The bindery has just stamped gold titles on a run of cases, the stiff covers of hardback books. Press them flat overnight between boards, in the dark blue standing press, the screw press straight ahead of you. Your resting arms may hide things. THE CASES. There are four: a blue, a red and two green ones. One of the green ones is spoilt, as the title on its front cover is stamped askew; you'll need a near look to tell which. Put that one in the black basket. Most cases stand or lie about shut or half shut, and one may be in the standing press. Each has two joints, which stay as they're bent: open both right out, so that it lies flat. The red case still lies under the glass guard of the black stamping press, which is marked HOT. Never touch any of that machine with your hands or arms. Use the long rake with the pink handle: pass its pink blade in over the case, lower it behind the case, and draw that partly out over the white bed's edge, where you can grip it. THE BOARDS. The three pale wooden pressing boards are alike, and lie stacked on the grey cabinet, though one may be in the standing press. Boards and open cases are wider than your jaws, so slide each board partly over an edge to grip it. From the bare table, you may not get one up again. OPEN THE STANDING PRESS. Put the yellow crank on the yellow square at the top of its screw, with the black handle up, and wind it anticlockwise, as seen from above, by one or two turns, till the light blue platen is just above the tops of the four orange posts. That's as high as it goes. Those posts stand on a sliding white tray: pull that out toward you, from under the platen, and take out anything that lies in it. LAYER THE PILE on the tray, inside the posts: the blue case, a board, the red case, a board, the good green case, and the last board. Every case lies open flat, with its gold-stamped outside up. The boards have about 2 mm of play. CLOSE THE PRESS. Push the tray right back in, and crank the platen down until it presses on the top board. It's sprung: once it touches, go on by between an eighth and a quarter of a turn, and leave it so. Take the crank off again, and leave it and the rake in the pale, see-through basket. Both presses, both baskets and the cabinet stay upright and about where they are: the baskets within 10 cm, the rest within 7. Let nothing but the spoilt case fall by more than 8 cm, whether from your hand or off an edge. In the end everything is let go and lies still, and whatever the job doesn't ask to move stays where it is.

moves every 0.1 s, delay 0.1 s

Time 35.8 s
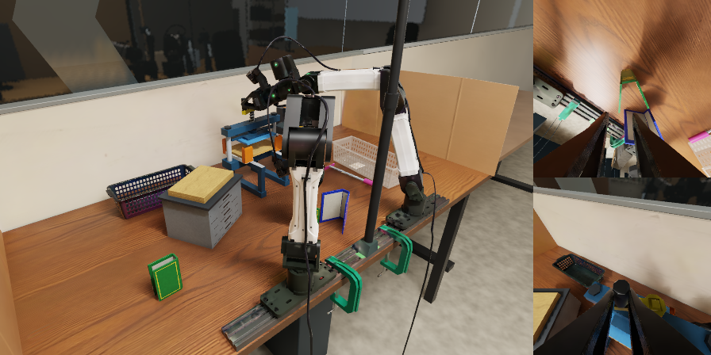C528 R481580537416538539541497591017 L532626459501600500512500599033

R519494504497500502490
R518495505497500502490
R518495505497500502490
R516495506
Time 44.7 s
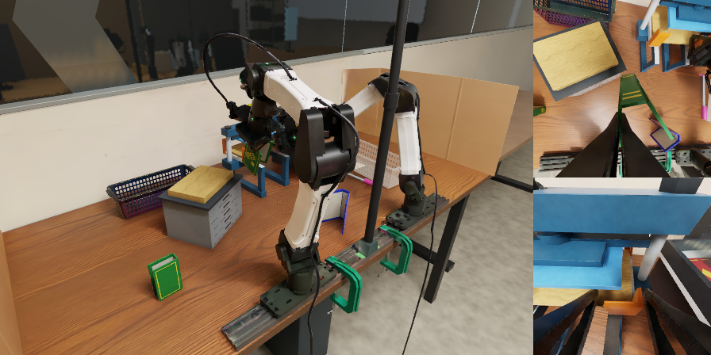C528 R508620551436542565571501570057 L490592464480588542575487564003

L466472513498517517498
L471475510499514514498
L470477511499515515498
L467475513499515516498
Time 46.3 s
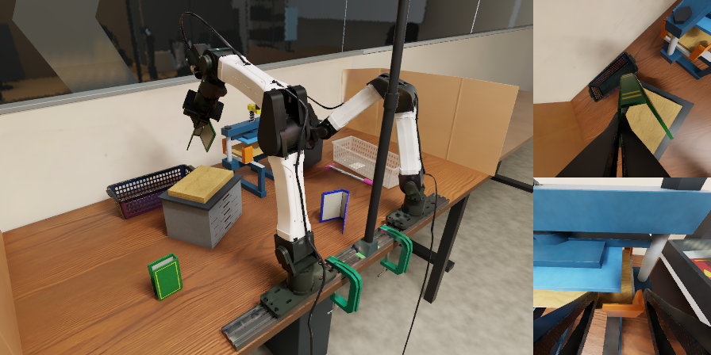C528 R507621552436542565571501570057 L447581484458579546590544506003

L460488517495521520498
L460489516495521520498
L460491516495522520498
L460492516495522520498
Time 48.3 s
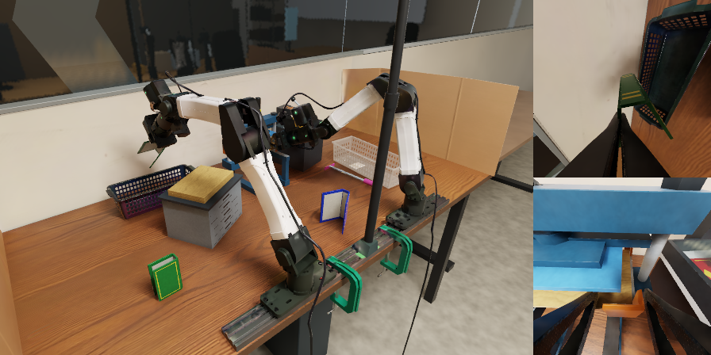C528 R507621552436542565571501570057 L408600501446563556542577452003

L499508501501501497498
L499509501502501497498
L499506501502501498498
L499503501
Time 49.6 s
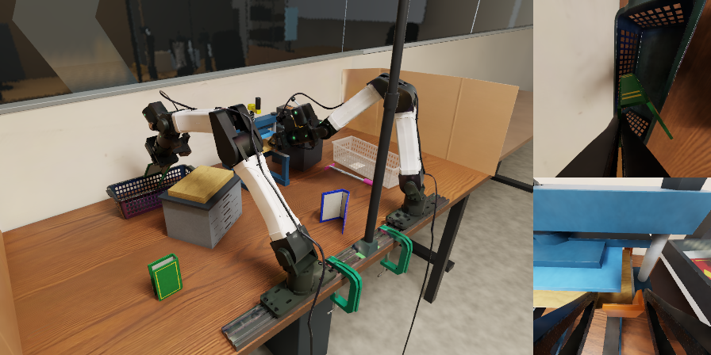C528 R507621552436542565571501570057 L408620501454574549550567445003

L494504505500500499498
L496503504
L496503504
L496502505500500500498
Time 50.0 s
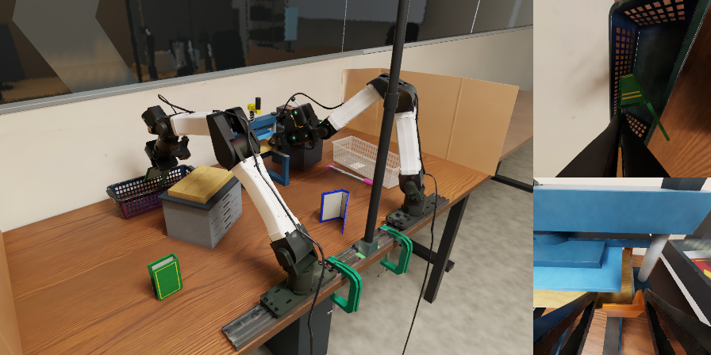C528 R507621552436542565571501570057 L407624502456576548551565444003

L495502506
L495502506
L496500505500500500498
L495499506
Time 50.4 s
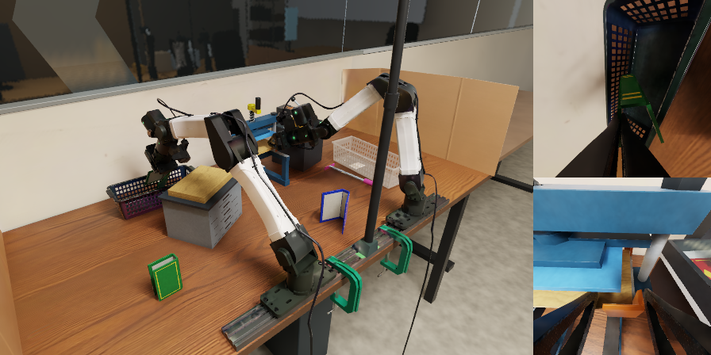C528 R507621552436542565571501570057 L406628503457577547552564443003

L496497506
L497495505
L497492504
L497491504
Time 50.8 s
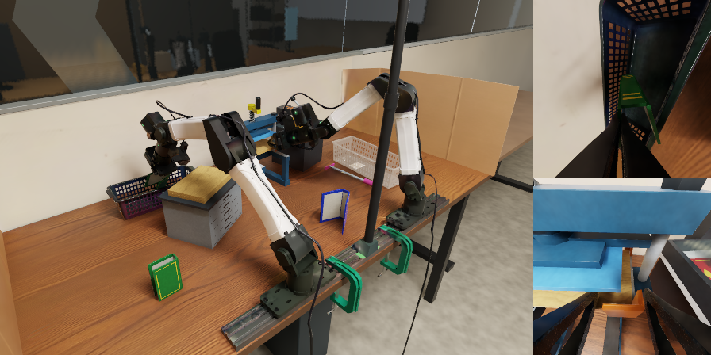C528 R507621552436542565571501570058 L406630503457578546552563443003

L497491504
L497491504
L498492503
L499495502
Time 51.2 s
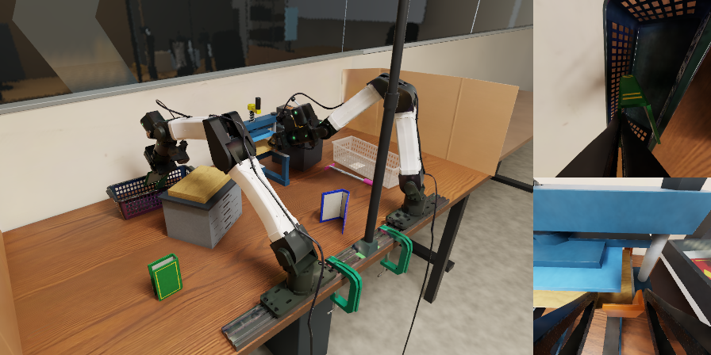C528 R507621552436542565571501570058 L405628504457577547552564443003

L500498500
hold
hold
R500500500500500499492 L499498502501501500528
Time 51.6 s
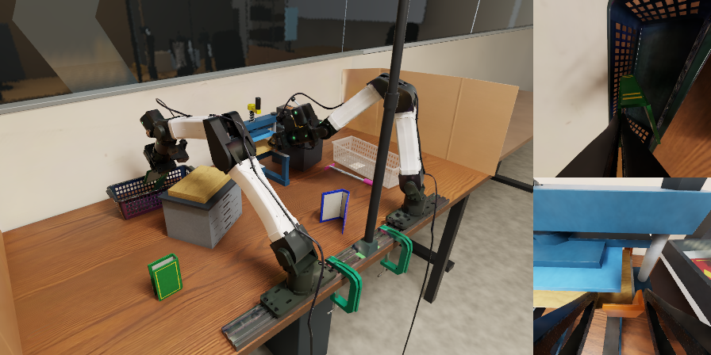C528 R507621552436542565571501570058 L405627504456576547551565443003

R500500500500500499492 L499496504502501501528
R501497502501501501484 L502482500504501502517
R501495503502502501484 L506471495506501503500
R512498492501502500484 L511460490506502504500
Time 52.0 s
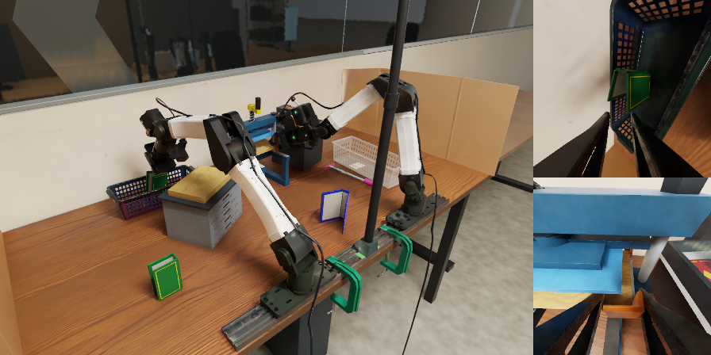C528 R507620552436541565572501570040 L405627504455576548551566444030

R521499480501501500484 L517448486507502504500
R532501471500501499492 L516437486508501506500
R538503466500502498492 L515436485509501506500
R538505467499502497492 L519444482508501504500
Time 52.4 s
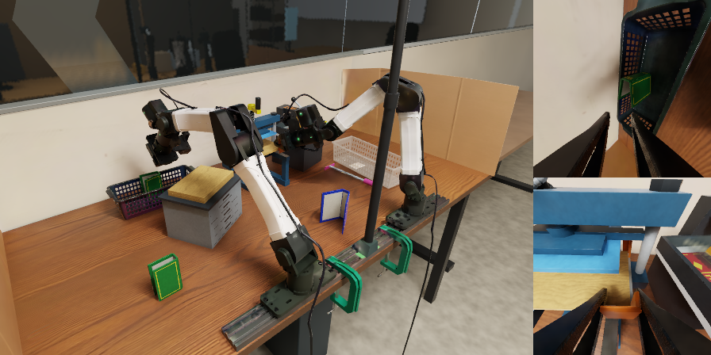C528 R512620548436541566572501569036 L408615502453572552548570447030

R538507468499501496490 L523453478506501502500
R530506476499501496490 L520466482504501500500
R528506478500501497490 L527477481503501498500
R528506479500501497490 L536487479502502496500
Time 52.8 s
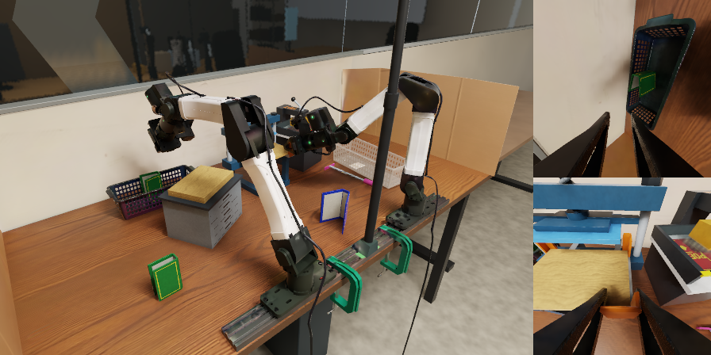C528 R521620539437542565572501569036 L413603498452568555545573449030

R530507476500501497490 L544491477502502494500
R529505476500500498490 L547488478503502493500
R527504475 L548487478503502493500
R526502475500499500490 L548489479503502493500
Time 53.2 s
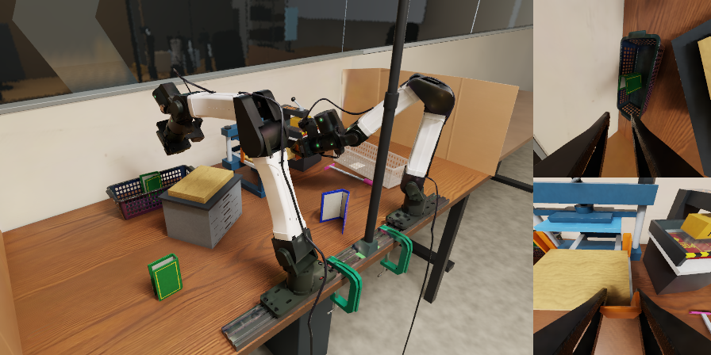C528 R527620533437542565572501569036 L424602490456571554549570448030

R519502481 L549492480502502493500
R513503488 L550494480502502492500
R508503493 L549495480502502492500
R508503493 L549495480502502492500
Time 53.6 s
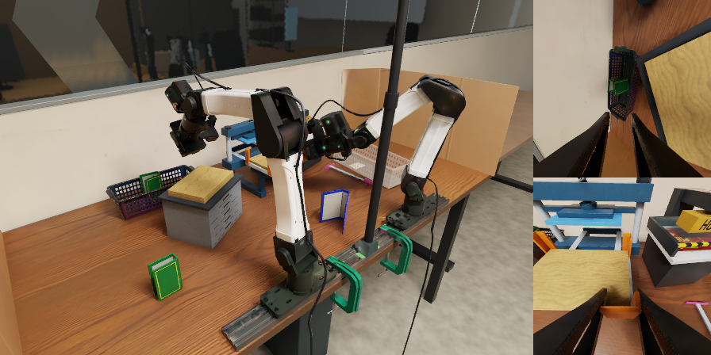C528 R531620529437542565572501569036 L437601483462575554553566446030

R508503493 L549496480502502492500
R508503493 L549497480502501492500
R506502496 L548497479502501492500
R504502498 L548498478502501492500
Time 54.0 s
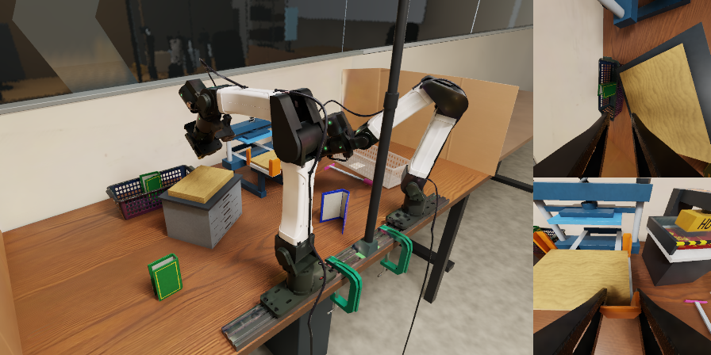C528 R531620528437541565572501569036 L451600476468578554556561445030

R504502497 L546499478502500493500
R504502498 L546500478501500493505
R504502498 L546500478501500492505
R504502497 L545501478501500492500
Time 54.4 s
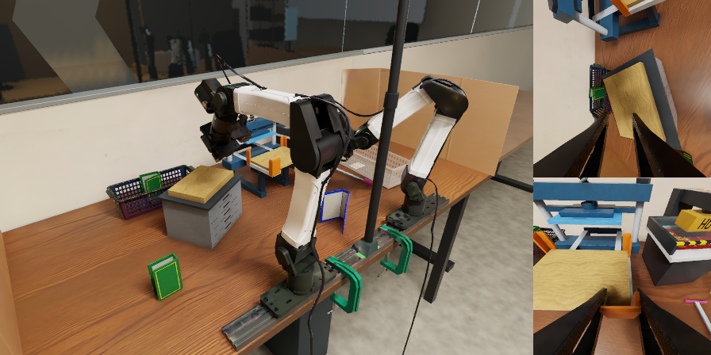C528 R531620528437541565572501569036 L465599469473580553560557444033

R504502498 L544501479501500493500
R504502498 L544502479501500493500
R504502497 L540502481501500493500
R504502497 L530503485501499494500
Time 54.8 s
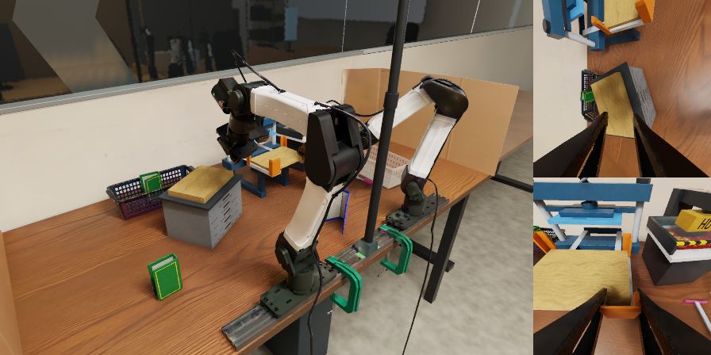C528 R531620528437541565572501569036 L478597463478582553562553442034

R504502498 L525504488502499495500
R504502497 L524505489501500495500
R504502497 L523505489501500495500
R504502497 L520504491502500495500
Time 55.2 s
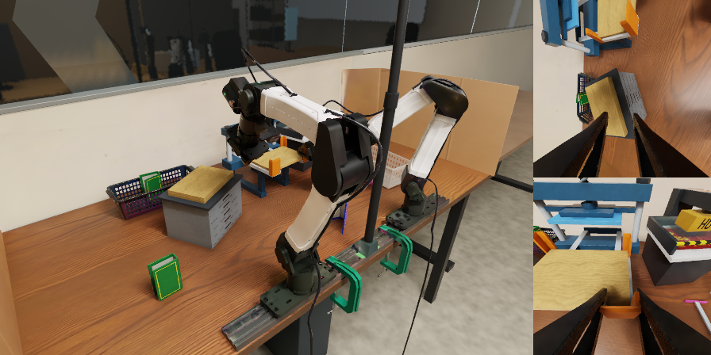C528 R531620528437541565572501569036 L485597459481582553563552442034

R504502497 L518505491501500495500
R504502497 L517505492501500496500
R503502497 L517505493501500496500
R503502497 L516505493501500496500
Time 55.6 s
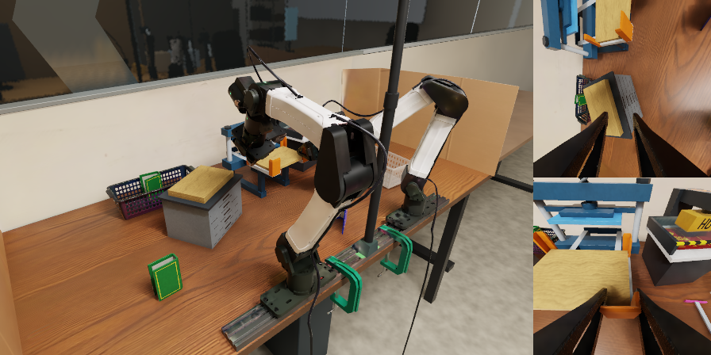C528 R531620528437541565572501569036 L488596458483582554564551443034

R504502497 L515506493501500496500
R504503498 L513507494500500496500
R504502497 L510507494500500497500
R504503497 L508507495500499497500
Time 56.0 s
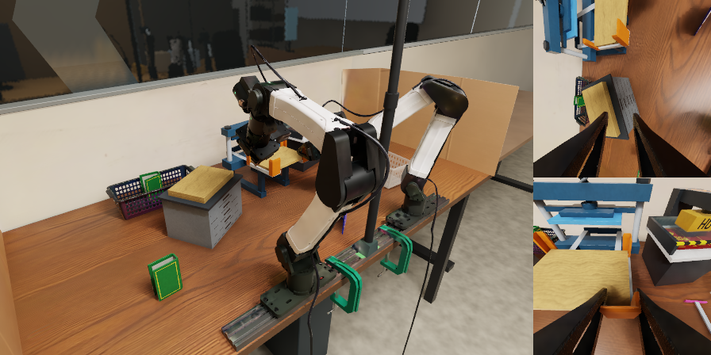C528 R531620528437541565572501569036 L491596457484582555564551443034

R504502497 L507506495
R504502497 L506507495
R504502497 L506507495
R504502497 L505505497
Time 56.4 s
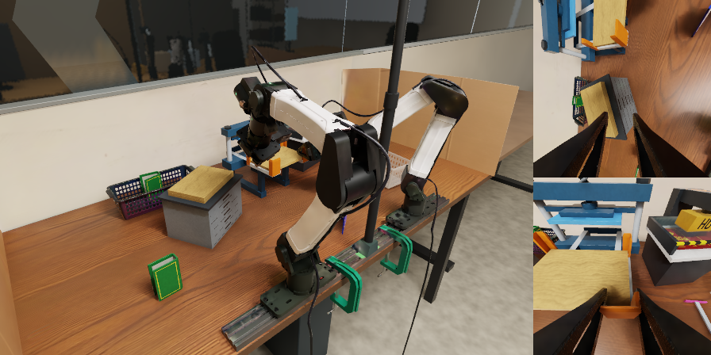C528 R531620528437541565572501569036 L492596456485582555565550443034

R503502497 L503502499
R504502497 L502501500
R504502497
R504502497
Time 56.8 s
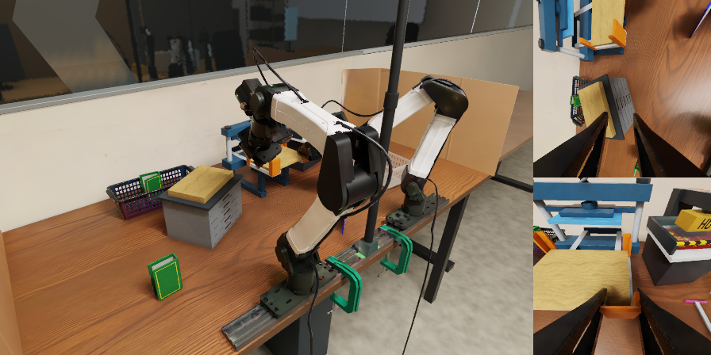C528 R531620528437541565572501569036 L493597456485582555566550444034

R504502497
R504502498
R504502497
R504506495499498497525 L499502497498500500500
R504509494498497496525 L498504493496499501500
R512500486498495499515 L511508500493502500500
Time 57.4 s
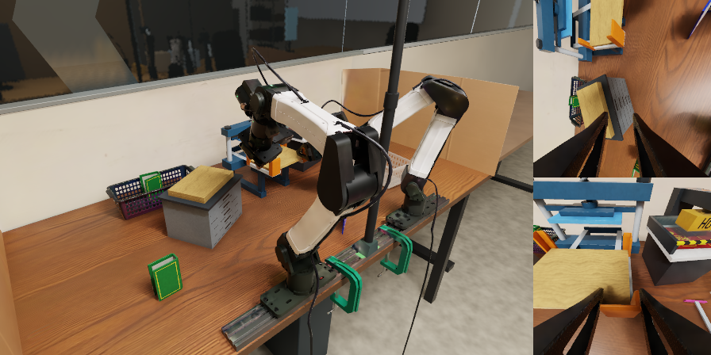C528 R532620527437542565572501570053 L493598455486583554567548443034

R520491479499493502500 L524510508491506500500
R523481475501492504500 L530511512490507500500
R518482482502490506480 L528510514490506500500
R514489491503488506480 L528509516490505499500
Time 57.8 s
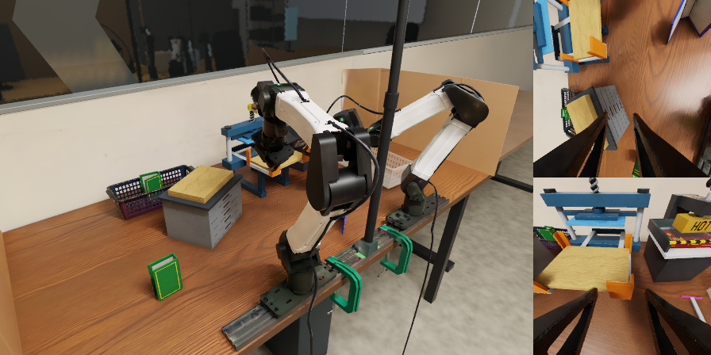C528 R538615522431539561567503574055 L504601457494588548560541431034

R512495496503486505491 L528505518492505499500
R508498498502488503500 L518499515496503500500
R508498496503486503500 L520497515496503499500
R509498496503484504500 L525499516495505499500
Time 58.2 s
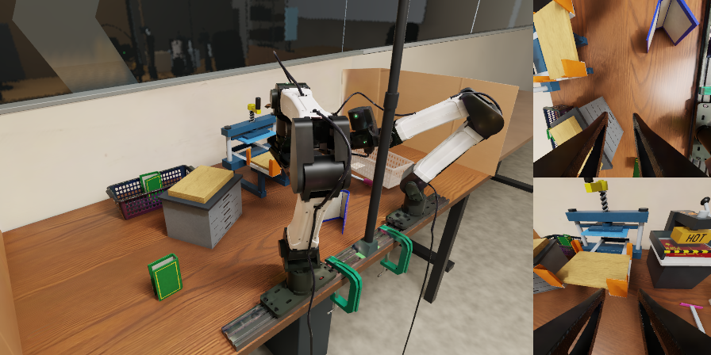C528 R542611521423532555559505580041 L515606460502593537554530422034

R512498497504483504500 L532502520493507497500
R507499494503485503500 L523500516495504498500
R507500493503483503480 L525500517495504498500
R510499494504482504480 L530501518494506498500
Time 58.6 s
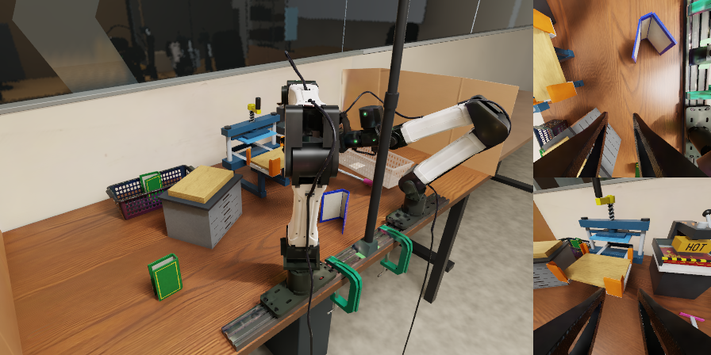C528 R546609523415525547549505587035 L525609464507596527548521415034

R513498495505481505490 L536503521493508497500
R513498493505479505500 L537505522493508497500
R513499492504479504500 L538504523493509496500
R513500491503479504500 L539504524494509496500
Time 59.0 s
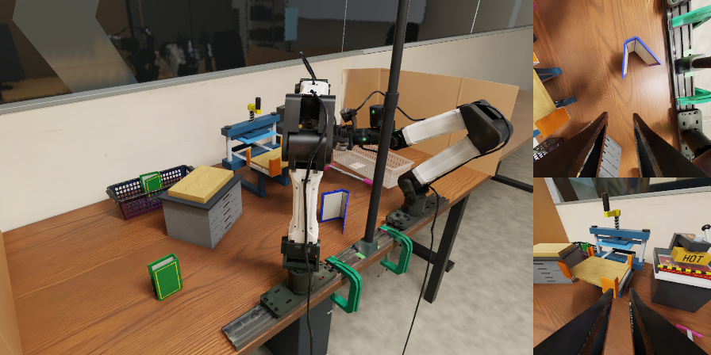C528 R552605525409516537538501592020 L537611468512598516539510408034

R507504489501483502500 L527501519496506497500
R508507492499484502480 L524504520498505498500
R510508497499487502480 L523505522499505498500
R513509500498489501500 L524508523499505498500
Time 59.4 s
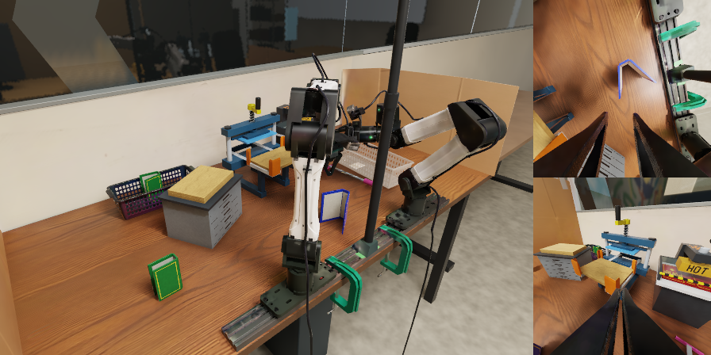C528 R556604526404510525525498597002 L546614473515599508532503405034

R511508498498490501500 L521508522500505499500
R507506497498492501500 L514503518501503499500
R503505496498494500500 L509504513
R501504497498496500500 L506506511
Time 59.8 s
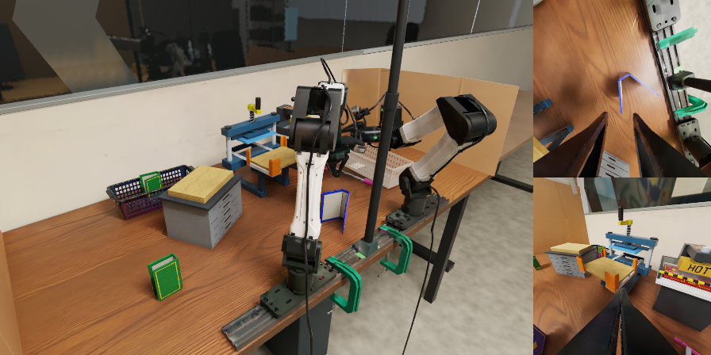C528 R559605526402508518518499598000 L552617477516599505527500404034

R501504499 L505509508501501500500
R502504501 L503513504
R502504502 L502515502
R501503501 L502516502497500501500
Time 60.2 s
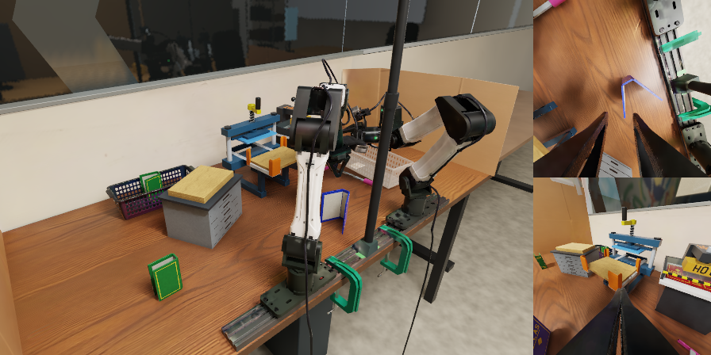C528 R559605526402508515515500599000 L553618478517598507526502404034

R500502501 L502516502497500501500
L502515503
L501512502
L501509503
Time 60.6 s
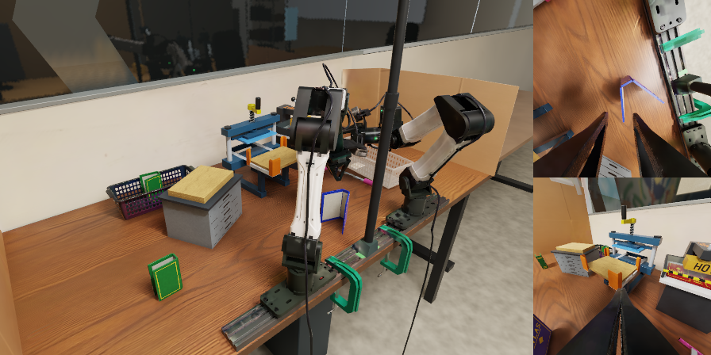C528 R559606526402509515515501599000 L554621478516598505527501404034

L501507503
L501507503
L501507503
L501506503
L501505502
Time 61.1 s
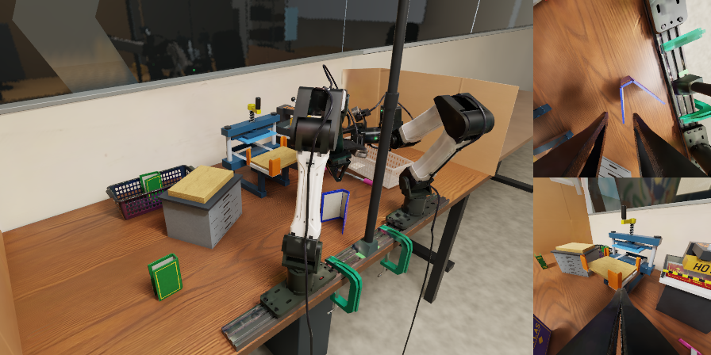C528 R559606526402509515515501599000 L554622478516599505527500404034

L500503502
L500501502
hold
hold
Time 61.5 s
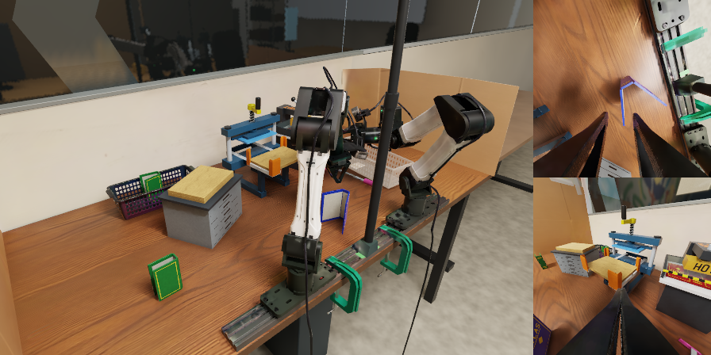C528 R559606526402509515515501599000 L554623478516599504527500404034

L503505504502497500500
L505511508504493499500
L505518504501492500500
L503519498499492500500
L502519498499494501500
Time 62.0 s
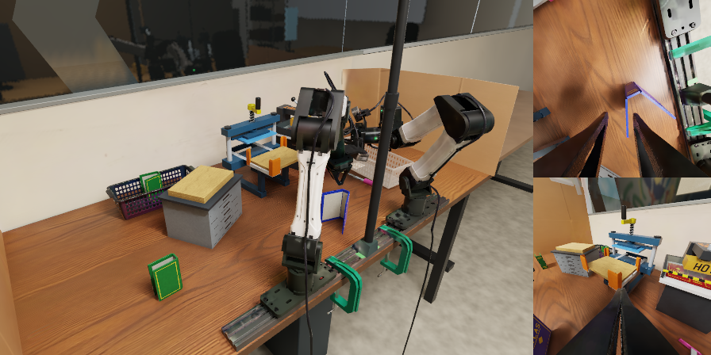C528 R559606526402509515515501599000 L556627481518598509531503405034

L501518498498496501500
L500516498498497502500
L498513497498498502500
L498511496
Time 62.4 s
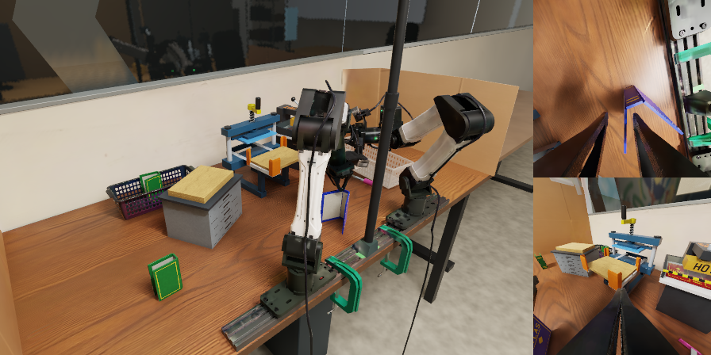C528 R559606526402509515515501599000 L557632480518598508534501406034

L498510496
L498510496498499502500
L497510496498499502500
L497508497
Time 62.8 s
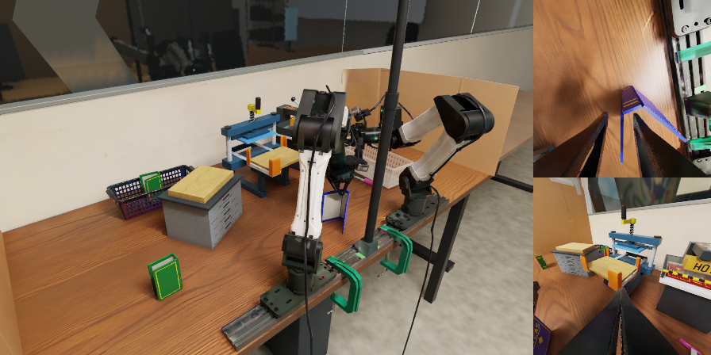C528 R559606526402509515515501599000 L558635479518598507535500406034

L497506498
L498503499
L498502499
L498502499
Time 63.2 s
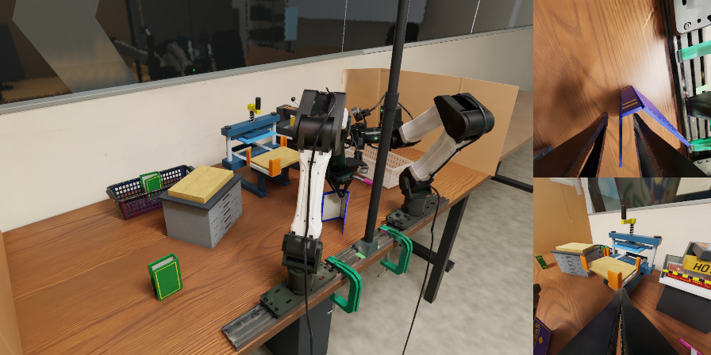C528 R559606526402509515515501599000 L557637479517598506535500406034

L498502499
L498502499
L498501500
hold
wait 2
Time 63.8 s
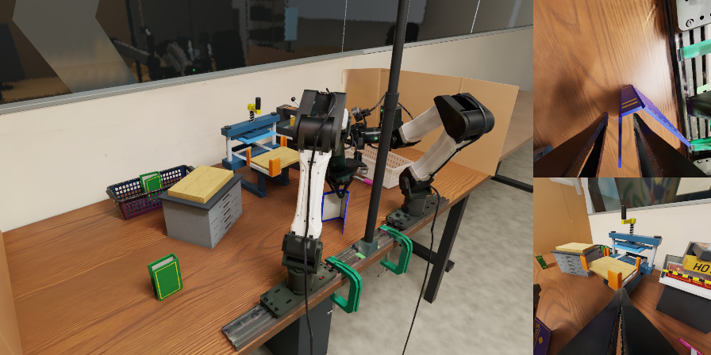C528 R559606526402509515515501599000 L557637479516599506535500406034

hold
R500498498501499501500 L499500496498500501466
R500496496502497501500 L498501493496500501466
R491496483501491501500 L498487493496500501489
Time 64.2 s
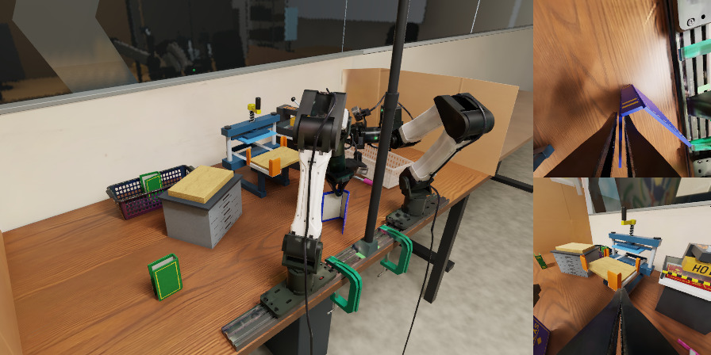C528 R559605526401508515515499599000 L557637479516599506535500406007

R483494470500484502500 L498474493497500501500
R481493468500483502500 L500469500
R479492465500481502500 L505459511506500497500
R477491463499479502500 L507452514508500495498
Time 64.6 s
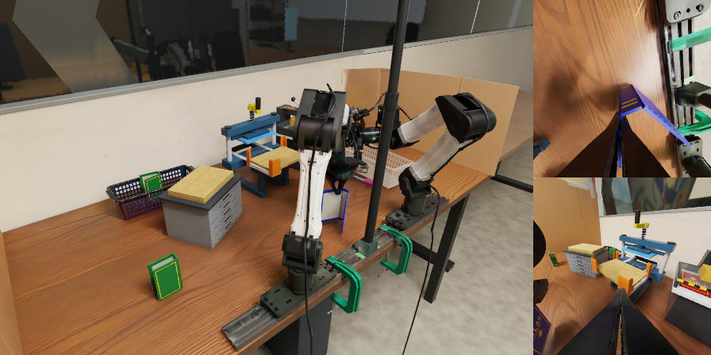C528 R555604520400507504504498600000 L555633475513599499535494407003

R479490467499482502500 L507455514509500494498
R479487467499481503500 L500454510514501492498
R476484465499480504500 L492452503519502490498
R480485470498482503500 L491453499518502490498
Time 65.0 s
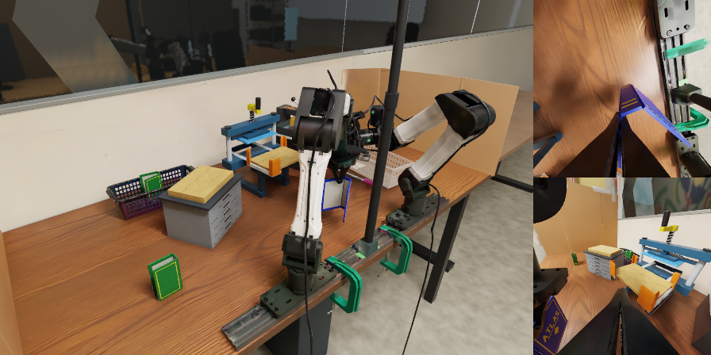C528 R548603509401505485485497599000 L556624478516599506535500406003

R480486468497481502500 L485459494520503490498
R478485465498480502500 L482471490520504491498
R480486469499482502500 L483478488516505493498
R478486470499483502500 L482475488518506493498
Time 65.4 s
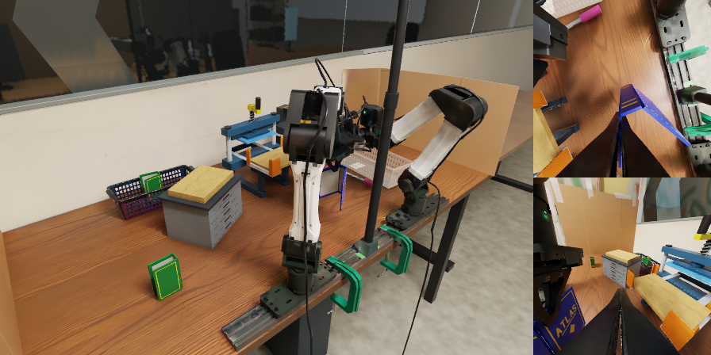C528 R541601499406502466466498594000 L551614477524594525536516408003

R475486468499482502500 L482473489521507493498
R479487473498485501500 L485477488517506494498
R479490474497487500500 L485474487520507495498
R476491472497488500500 L483474488523508495498
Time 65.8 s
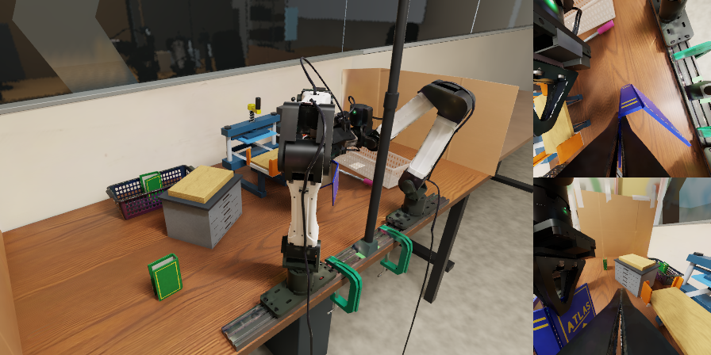C528 R534600491412501452452498588000 L545609474530586542535530412003

R481493478497491499500 L479472485526509496498
R489493489498496499500 L481469484528510497498
R494492497 L484470483528511499498
R495492497 L485472483528512501498
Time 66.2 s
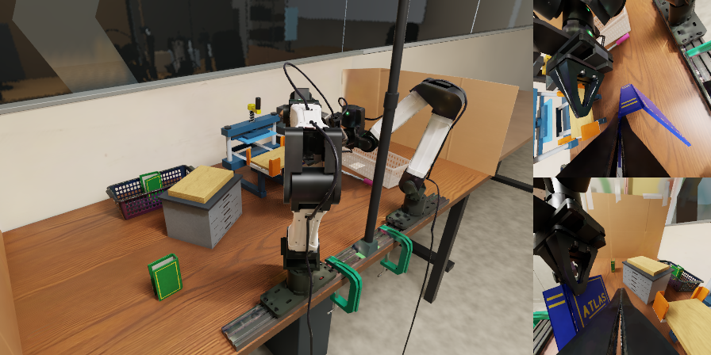C528 R530600485417501444444500583000 L536602471534571561535551421003

R495492497 L487473483528512502498
R496492497 L489473483529512503498
R497493498 L492475483528513505498
R498496499 L494476483528513506498
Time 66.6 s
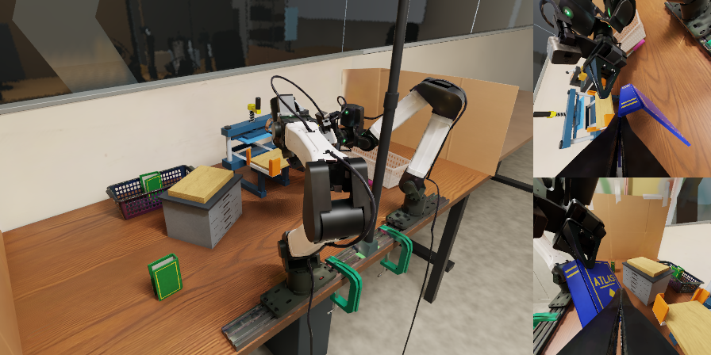C528 R529598485417500444444500583000 L528595467536552578531572438003

R499497499 L496477484528514508498
R500498499 L497478483528514509498
L499478484529514510498
R502502498 L502475485529513511498
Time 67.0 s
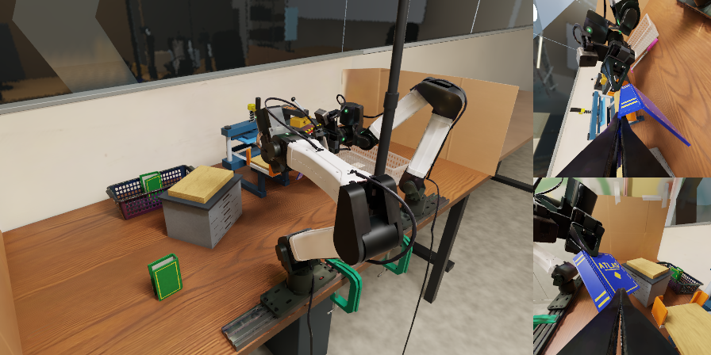C528 R528597485417500444444500583000 L522592464537533587523587457003

R502503498 L508475486523512510498
R503504497 L510477486521511511498
R503504497 L506486488518510510498
R502504498 L503492490515507508498
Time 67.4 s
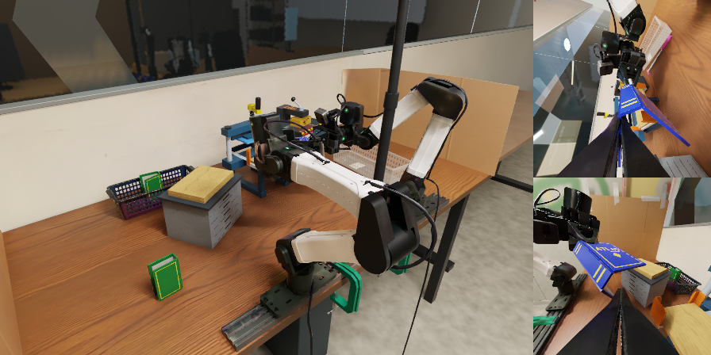C528 R528597485417500445445500583000 L520585462541514590510597480003

R502503499 L503496491512506506498
R501503499 L503499492511504505498
R501503500 L500502494509502503498
R501502500 L500503494506502501498
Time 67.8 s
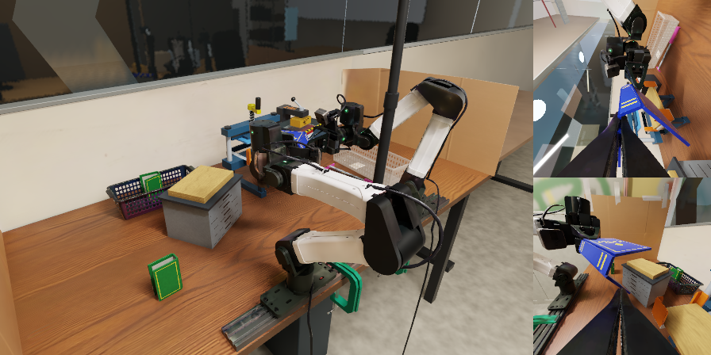C528 R528597485417500444444500583000 L519584461543504590500600496003

L501502495
L502499495
L503498496
L502497496
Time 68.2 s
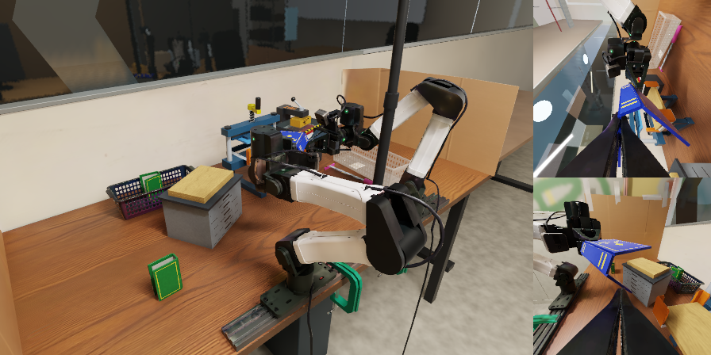C528 R529598485417500444444501583000 L519586461544501590501600498003

L502497497
L501498497
L501498498
hold
